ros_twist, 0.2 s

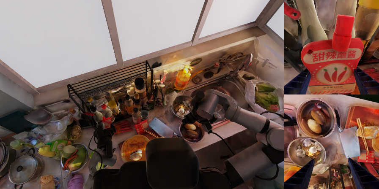R 321 -231 289, 0 0 -100, -50 86 0, 69. L 372 315 138, 86 15 -49, 17 -99 0, 79. Camera 40 55 1202, 46 -1 -89, -5 -100 -2

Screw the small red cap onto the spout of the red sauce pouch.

right_twist: {linear: {x: 0.000, y: 0.000, z: 0.000}, angular: {x: 0.00, y: 0.00, z: 0.00}}
right_gripper: {position: 0.070}
left_twist: {linear: {x: -0.059, y: 0.143, z: -0.005}, angular: {x: -0.16, y: 0.16, z: 0.25}}
left_gripper: {position: 0.040}
